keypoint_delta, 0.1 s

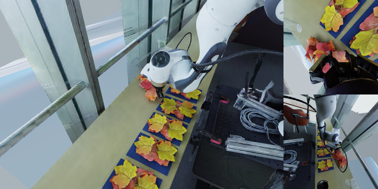R 93 632 711, 6 89 46, 16 44 -88, 55. Camera 682, 0 68 73, 100 0 0

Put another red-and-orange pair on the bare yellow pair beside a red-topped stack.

R498451483506508486502492515
